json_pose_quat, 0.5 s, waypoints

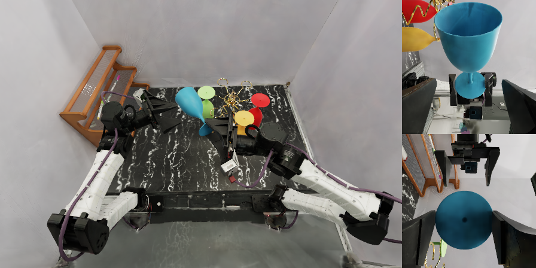R 169 -4 379, 17 99 -1, 0 1 100, 75. L 243 111 379, 48 -88 0, 0 0 100, 88. Camera -126 8 851, 51 2 -86, 0 -100 -3
{"right": {"position": [0.169, -0.004, 0.379], "rotation": [0.059, 0.061, 0.708, 0.701], "gripper": 0.075}, "left": {"position": [0.243, 0.111, 0.379], "rotation": [0.686, 0.685, 0.175, 0.173], "gripper": 0.088}}

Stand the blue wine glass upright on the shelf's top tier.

{"right": {"rotation": [0.058, 0.059, 0.708, 0.702], "gripper": 0.057}, "left": {"position": [0.276, 0.051, 0.381], "rotation": [0.684, 0.683, 0.192, 0.173]}}
